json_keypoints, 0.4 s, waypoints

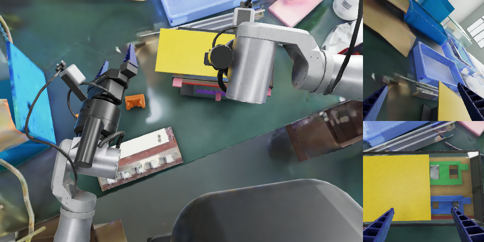R 460 -143 209, 48 -12 -87, -26 -97 -1, 81. L 517 141 205, 94 -24 -23, -2 -72 69, 103. Camera 152 36 919, 24 -4 -97, -15 -99 0
{"right": {"points": [402.1, -128.0, 313.2, 473.1, -94.1, 209.5, 447.2, -191.7, 209.0]}, "left": {"points": [403.5, 169.2, 232.4, 515.9, 96.1, 247.6, 517.8, 185.5, 162.5]}}

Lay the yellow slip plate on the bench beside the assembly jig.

{"right": {"points": [402.1, -127.9, 313.3, 473.0, -94.5, 209.6, 447.3, -191.0, 209.1]}, "left": {"points": [384.5, 136.6, 182.4, 488.6, 65.9, 231.2, 497.5, 106.6, 115.1]}}
